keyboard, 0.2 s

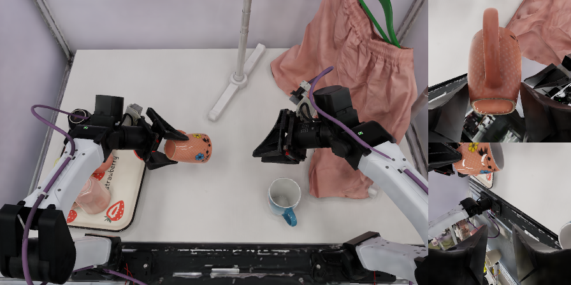R 92 720 382, -79 56 26, 59 81 3, 34. L -113 772 426, 74 60 30, 44 -77 46, 67. Camera 948, -2 87 50, 100 3 0

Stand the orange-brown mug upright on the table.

R> r9 w4 k1 j7 x1 L> d9 r4 s6 i3 e4 l6 x41
